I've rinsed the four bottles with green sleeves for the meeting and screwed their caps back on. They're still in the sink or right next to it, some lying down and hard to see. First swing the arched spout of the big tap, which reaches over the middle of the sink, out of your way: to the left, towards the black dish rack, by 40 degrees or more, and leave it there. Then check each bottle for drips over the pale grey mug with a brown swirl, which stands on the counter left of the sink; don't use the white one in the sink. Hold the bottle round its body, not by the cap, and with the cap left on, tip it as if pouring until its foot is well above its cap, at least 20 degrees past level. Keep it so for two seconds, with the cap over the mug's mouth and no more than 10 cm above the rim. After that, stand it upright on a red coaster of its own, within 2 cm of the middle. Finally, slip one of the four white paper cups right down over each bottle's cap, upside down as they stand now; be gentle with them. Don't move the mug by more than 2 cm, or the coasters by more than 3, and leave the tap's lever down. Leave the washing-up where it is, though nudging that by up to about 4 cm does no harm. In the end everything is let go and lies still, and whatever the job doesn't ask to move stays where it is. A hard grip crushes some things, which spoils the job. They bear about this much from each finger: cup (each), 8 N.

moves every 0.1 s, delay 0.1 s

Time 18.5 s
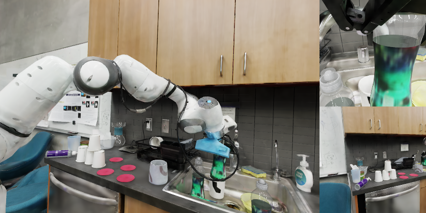C500 R580554445540570559421494561070e448479371

R501502501
R502502501
R503501501
R503500501
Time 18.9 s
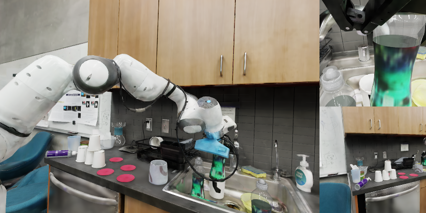C500 R579555445540570559421494561070e448478371

R503500501
R503500502
R503500502
R503500502
R500499500501500501490
R496497498502500503490
R486492492503499508490
R477486487504499513490
R467480483506499517490
R459475480507499520490
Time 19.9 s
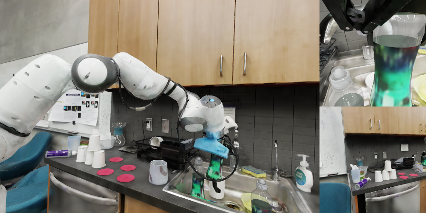C500 R576554444533572561421485560070e447477370

R451476482509500523490
R447477486510500525490
R445479492511501525490
R445480497513501525490
